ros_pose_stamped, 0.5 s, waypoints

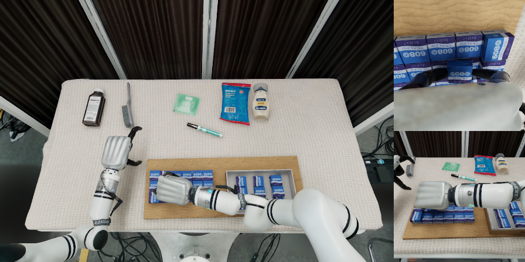R 346 88 44, 26 16 -95, -3 99 16, 32, tips -3 97 119, -14 128 140, -19 78 87, -34 80 74, -52 78 70. L 480 196 90, 41 -56 -72, 85 -4 52, 105, tips 9 67 142, 20 161 140, 24 79 86, 38 78 74, 53 77 64. Camera 198 -2 873, 40 0 -92, 1 -100 0
right_pose: {position: {x: 0.3461, y: 0.0882, z: 0.0444}, orientation: {x: -0.004, y: 0.988, z: 0.080, w: 0.130}}
right_gripper: {position: 0.0324}
right_thumb: {thumb_x: -0.0029, thumb_y: 0.0966, thumb_z: 0.1192}
right_index: {index_x: -0.0143, index_y: 0.1277, index_z: 0.1398}
right_middle: {middle_x: -0.0192, middle_y: 0.0784, middle_z: 0.0868}
right_ring: {ring_x: -0.0343, ring_y: 0.0799, ring_z: 0.0739}
right_little: {little_x: -0.0517, little_y: 0.0781, little_z: 0.0697}
left_pose: {position: {x: 0.4799, y: 0.1958, z: 0.0901}, orientation: {x: 0.722, y: 0.581, z: -0.017, w: 0.375}}
left_gripper: {position: 0.1050}
left_thumb: {thumb_x: 0.0087, thumb_y: 0.0667, thumb_z: 0.1423}
left_index: {index_x: 0.0198, index_y: 0.1610, index_z: 0.1397}
left_middle: {middle_x: 0.0240, middle_y: 0.0786, middle_z: 0.0865}
left_ring: {ring_x: 0.0379, ring_y: 0.0785, ring_z: 0.0742}
left_little: {little_x: 0.0533, little_y: 0.0771, little_z: 0.0640}

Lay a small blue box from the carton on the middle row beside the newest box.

right_pose: {position: {x: 0.3462, y: 0.0904, z: 0.0454}, orientation: {x: -0.004, y: 0.987, z: 0.097, w: 0.131}}
right_gripper: {position: 0.0456}
right_thumb: {thumb_x: -0.0032, thumb_y: 0.0956, thumb_z: 0.1208}
right_index: {index_x: -0.0143, index_y: 0.1296, index_z: 0.1401}
